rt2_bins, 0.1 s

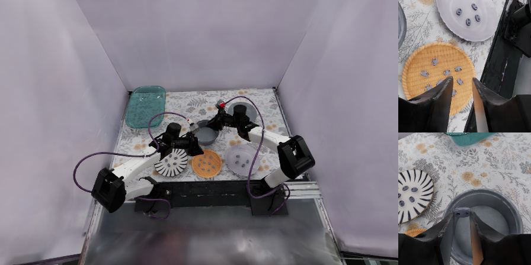R 330 -6 189, 36 91 -22, 90 -40 -19, 21. L 179 36 161, 13 -89 -44, -82 -34 46, 26. Camera -179 38 941, 51 1 -86, -2 -100 -2

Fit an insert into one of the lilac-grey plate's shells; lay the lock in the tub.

0 137 132 124 117 126 121 255 124 128 124 137 135 137 182
